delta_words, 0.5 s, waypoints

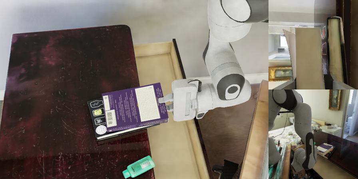R 92 922 608, -99 9 -14, 9 100 1, 25. Camera 978, 0 81 59, 100 0 0

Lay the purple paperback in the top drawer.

R right 9 up 28 near 1 tipaway 1 ccw 3 close 25
